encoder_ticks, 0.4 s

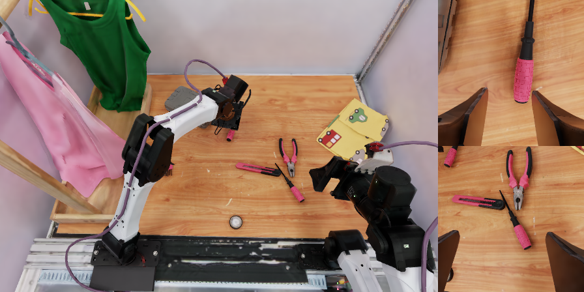R joints 5 18 38 -46 -5 19, 178 -263 211, 88 17 -44, 1 -94 -33, 88. L joints -37 130 108 -39 -12 -20, 436 8 66, 50 -11 -86, -22 -97 -1, 45. Camera -118 11 854, 51 3 -86, 2 -100 -2
2100,2248,2477,1524,1991,2260,88,1622,3528,3278,1606,1906,1816,45

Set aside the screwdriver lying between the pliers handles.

2100,2248,2477,1524,1991,2260,88,1615,3574,3369,1570,1910,1828,44
